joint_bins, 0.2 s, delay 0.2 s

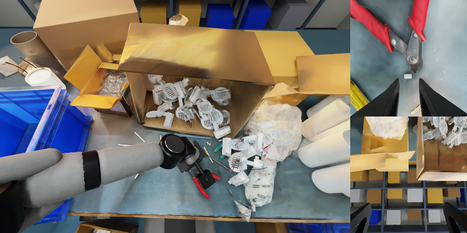R joints 52 71 127 -142 5 -67 -69, 279 -260 424, 78 -2 -62, 2 100 0, 89. L joints -51 22 -84 -89 -32 8 -63, 365 -10 23, -4 -2 -100, -54 84 1, 24. Camera 240 39 590, 50 0 -86, 0 -100 0

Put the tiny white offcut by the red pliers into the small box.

128 128 128 128 128 128 128 252 130 127 128 131 127 127 129 67
